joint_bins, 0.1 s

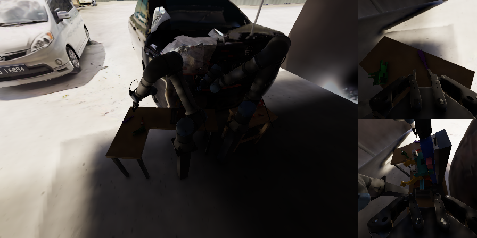R joints -56 -90 -137 -18 123 -21, 365 12 740, -2 64 -76, 88 -36 -33, 42. L joints -62 -126 -104 -35 127 -65, 534 564 609, -22 56 -80, 98 12 -18, 35. Camera -509 482 1448, 66 -24 -71, -35 -94 0

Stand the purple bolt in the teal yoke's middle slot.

128 128 128 128 128 128 124 129 122 131 131 132 117 100
